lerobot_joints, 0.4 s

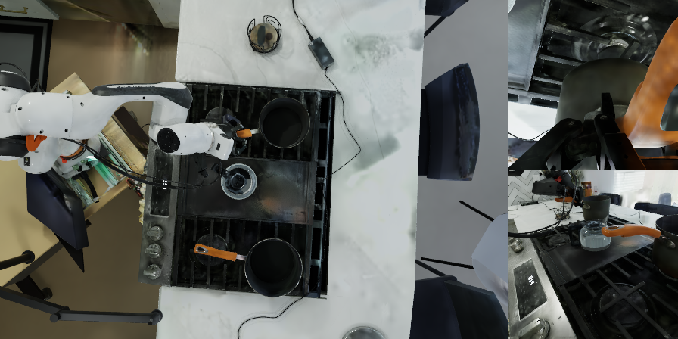R joints -46 1 7 -125 29 160 -40, 529 -414 189, 55 -24 -80, 39 92 -1, 26. Camera 447 -565 1469, 2 3 -100, 78 -62 0
{"j1.pos": -45.8, "j2.pos": 0.5, "j3.pos": 7.3, "j4.pos": -124.8, "j5.pos": 28.9, "j6.pos": 160.3, "j7.pos": -40.2, "grip.pos": 31}

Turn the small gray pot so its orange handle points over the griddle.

{"j1.pos": -52.4, "j2.pos": 12.0, "j3.pos": 6.0, "j4.pos": -106.2, "j5.pos": 43.4, "j6.pos": 138.3, "j7.pos": -75.9, "grip.pos": 0}
